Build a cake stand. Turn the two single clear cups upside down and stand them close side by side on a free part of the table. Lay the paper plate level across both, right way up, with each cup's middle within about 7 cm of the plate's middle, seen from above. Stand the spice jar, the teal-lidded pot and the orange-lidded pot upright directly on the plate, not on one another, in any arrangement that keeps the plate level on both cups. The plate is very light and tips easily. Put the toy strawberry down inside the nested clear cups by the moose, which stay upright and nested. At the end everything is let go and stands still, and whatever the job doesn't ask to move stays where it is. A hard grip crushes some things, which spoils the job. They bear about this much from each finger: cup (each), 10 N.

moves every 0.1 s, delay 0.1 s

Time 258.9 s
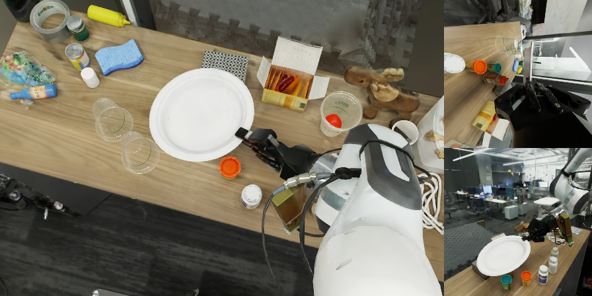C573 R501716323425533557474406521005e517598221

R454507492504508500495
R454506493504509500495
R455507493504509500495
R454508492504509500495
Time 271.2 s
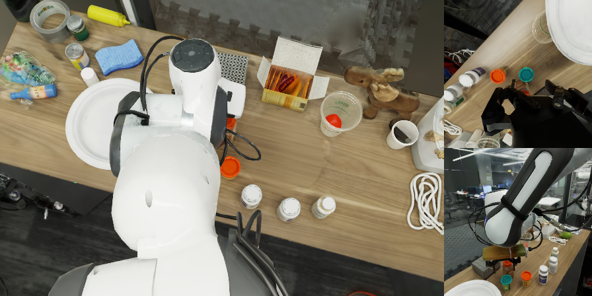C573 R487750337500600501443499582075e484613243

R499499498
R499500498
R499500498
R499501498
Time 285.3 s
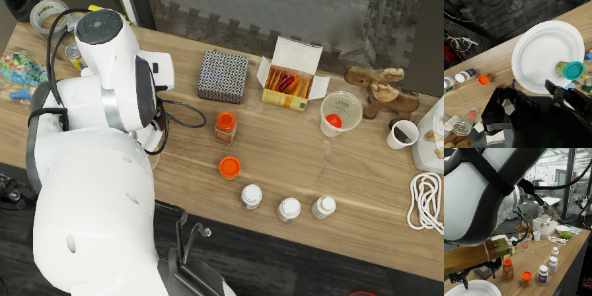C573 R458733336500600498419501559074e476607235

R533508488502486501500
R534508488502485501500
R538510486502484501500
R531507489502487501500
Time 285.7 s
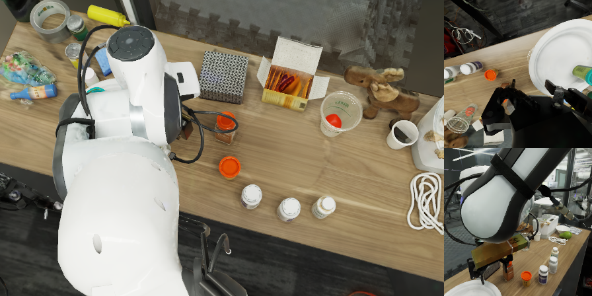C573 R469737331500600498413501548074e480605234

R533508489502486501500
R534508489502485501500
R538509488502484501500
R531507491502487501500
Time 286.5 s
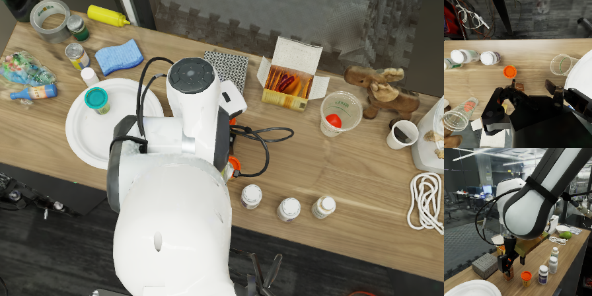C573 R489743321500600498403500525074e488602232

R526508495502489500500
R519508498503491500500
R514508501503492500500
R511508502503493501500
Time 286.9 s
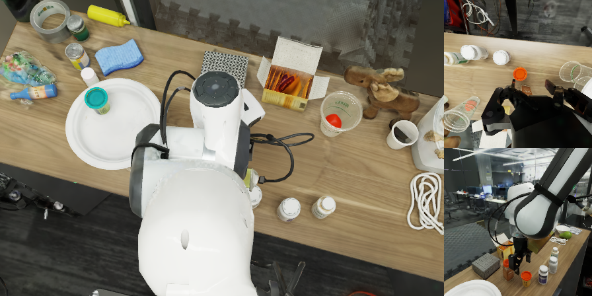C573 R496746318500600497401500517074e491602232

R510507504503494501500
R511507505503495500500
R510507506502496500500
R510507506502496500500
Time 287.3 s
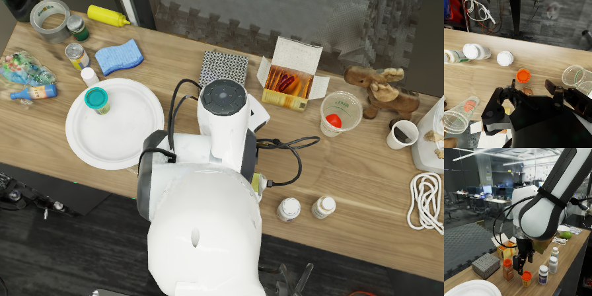C573 R499748316500600498401500513074e492602232

R510508507502496500500
R508507509503497500500
R506506510503498500500
R504505510502498500500
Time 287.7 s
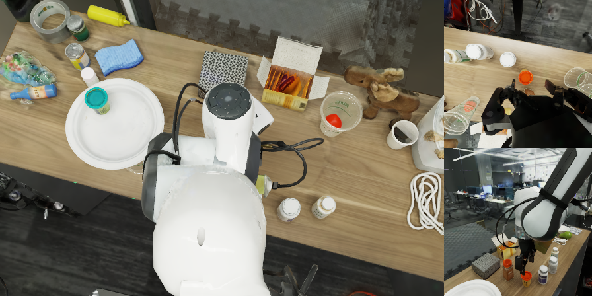C573 R500749315500600498401500511074e493602232

R503505511
R503504511
R503504511
R504504511
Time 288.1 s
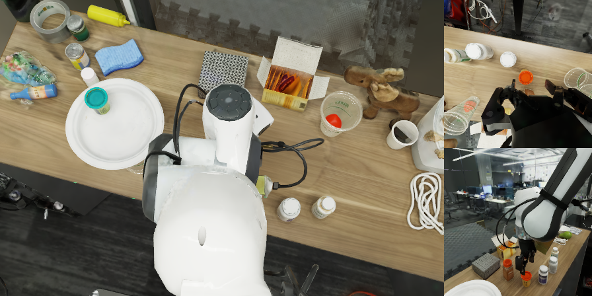C573 R500749316500600498401500510074e493602233

R503503509
R502502508
R500501505
R499500503
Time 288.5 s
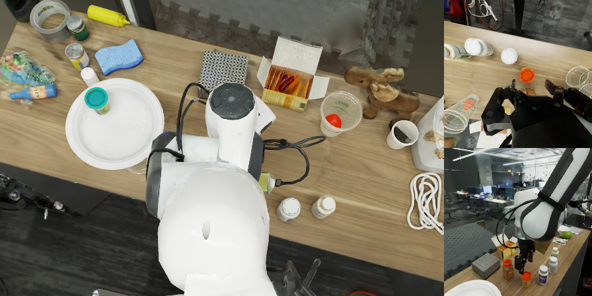C573 R501750318500600499400500509074e494603234

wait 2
R500499498
R500499498
R500499498
R500499498
R500499498
R500499498
R500499498
R500499498
R500499498
R500499498
R500499498
R500499498
R500499498
R501509497
R501519497
R501519498
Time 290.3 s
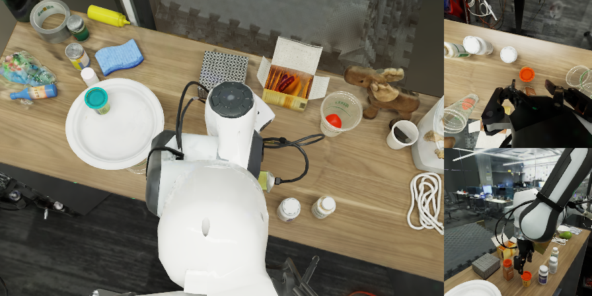C573 R501751318500600499400500509074e494604235

R502524500
R502526503
R501526504
R500521505
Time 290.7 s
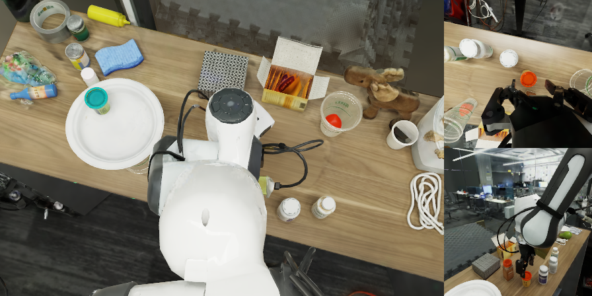C573 R502756316500600497400501509074e493606237

R499519507
R499516508503500502500
R499514509503500502500
R499514509
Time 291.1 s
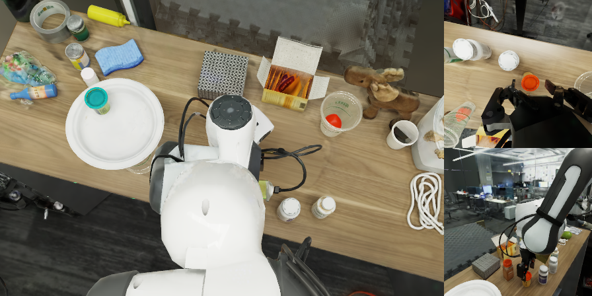C573 R502760315500600498400501509074e493608239

R499514509
R498514509
R497514509
R497512510
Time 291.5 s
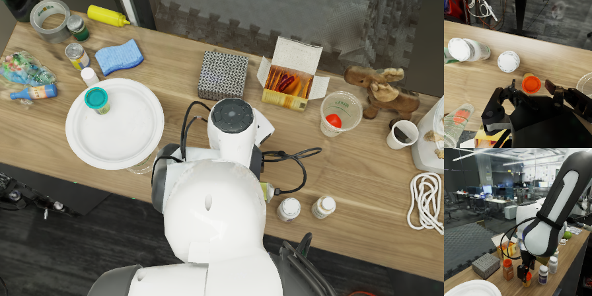C573 R502763315500600498400501509074e494609241

R498510510
R498508510
R499506510
R498506510
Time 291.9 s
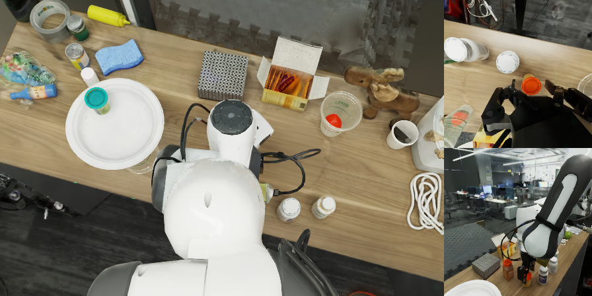C573 R502764315500600498400501509074e494610242

R498506510
R499506508
R499505506
R500503503500500500460
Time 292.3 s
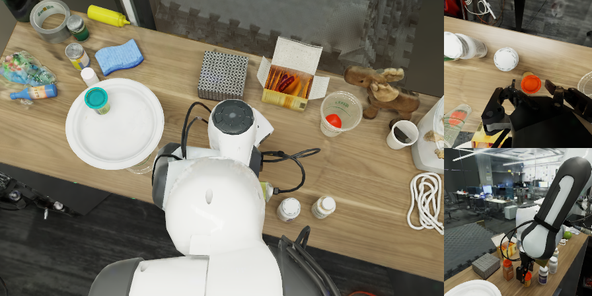C573 R502765317499600500400499509074e494611242

R500501501500500500460
R500499500500500500460
R500498499500500500460
R500498499500500500460
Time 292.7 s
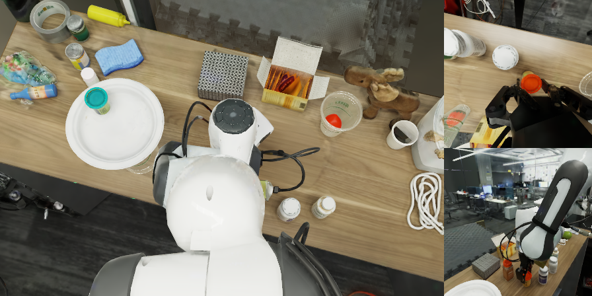C573 R502765318499600500400499509050e494612243

R500498499500500500460
R500498498500500500460
R500498498500500500460
R500498498
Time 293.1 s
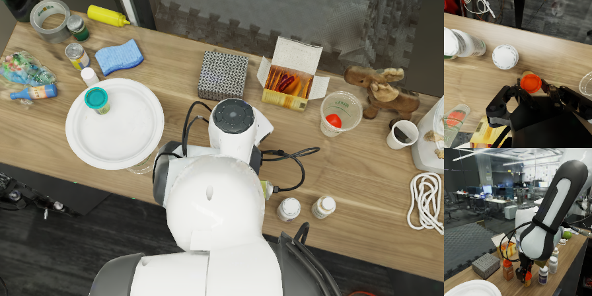C573 R502765318499600500400499509050e494612243

R500498498
R500498498
R500498498
R500498498
R500498498
R500498498
R500498498
R500498499
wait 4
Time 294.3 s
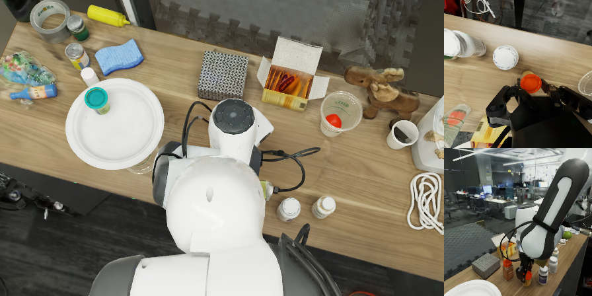C573 R502765317499600500400499509050e494611242

hold
R499477500
R497454500
R483438502
R470429502
R453434502
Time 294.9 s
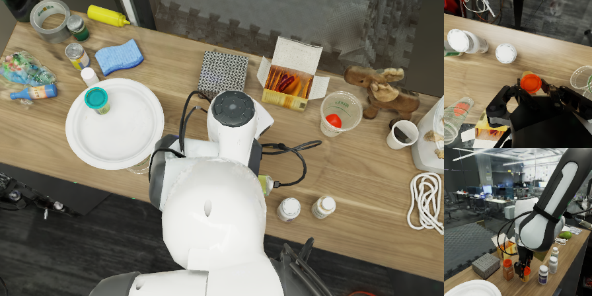C573 R498752320498600502400498508050e493605236

R443444502498501498490
R440453503497502497490
R441459506497502497490
R443461510498502496490
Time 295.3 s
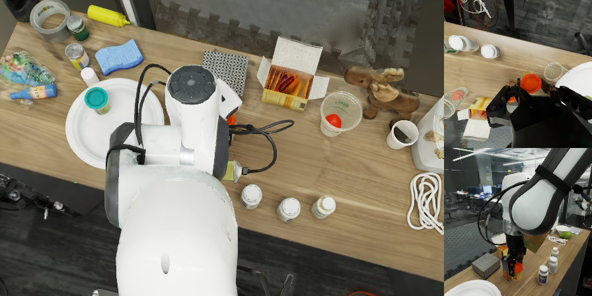C573 R479736321496600501400496507050e488598227

R444460514498502496490
R443461516498503496490
R442461517498503496490
R447471517498503496490
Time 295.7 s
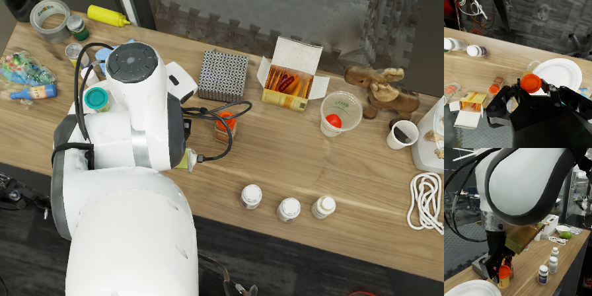C573 R460724324496600501400496508050e484597223

R452482516499502496490
R470493513499502496490
R483510512498502496490
R493523511498503495490
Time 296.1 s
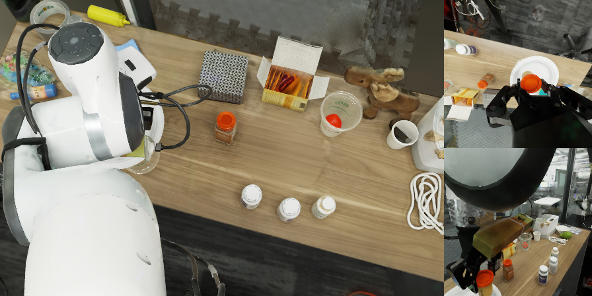C573 R447718325495600501400495507050e481597223

R498532511498503495490
R499535511499503496490
R498534512500502496490
R498531513501502497490
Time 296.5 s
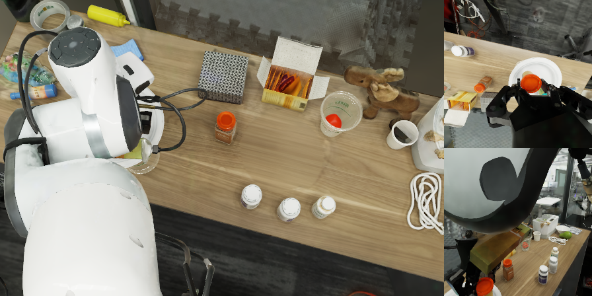C573 R447725325497600499400497508050e479600226

R498524512501502497490
R498519512501502497490
R497516512501502498490
R497513512502502498490
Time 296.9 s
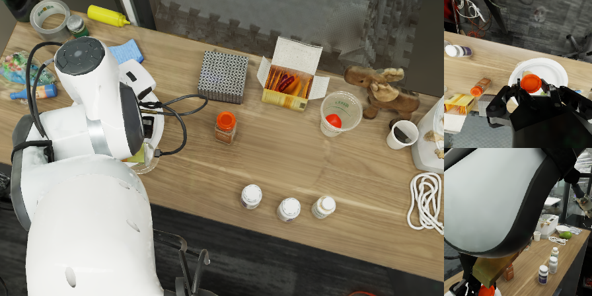C573 R447731325497600498400498508050e478602229

R497513512502502498490
R497512511501502498490
R498513510501502498490
R498513510501502498490
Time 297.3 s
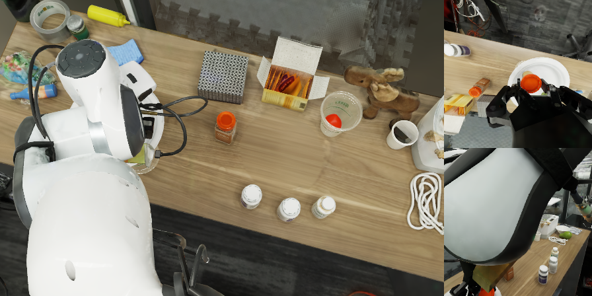C573 R447733325498600499400498508050e477603230

R497513511501502498490
R497513510501502498490
R497513510501502498490
R497511511501502498490
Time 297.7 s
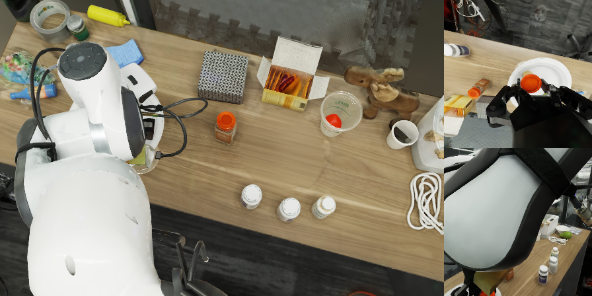C573 R447734325498600499400498508050e477603231

R497509511501502498490
R497508511501502498490
R497507511501502498490
R498507510501502498490
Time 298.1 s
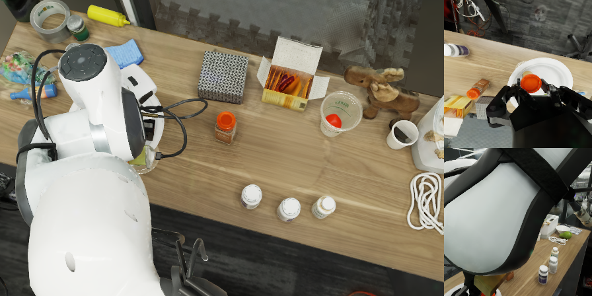C573 R447735326498600499400498508050e477604232

R498506509
R499505507
R500503504
R500501502
